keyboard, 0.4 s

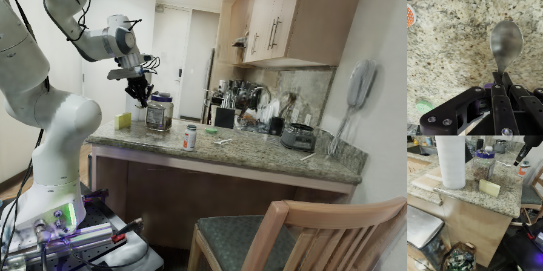R -233 192 985, 30 93 23, -94 24 23, 6. Camera 345, 4 29 96, 99 -15 0

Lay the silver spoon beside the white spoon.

> d53 r3 i1 e3 j1 x6
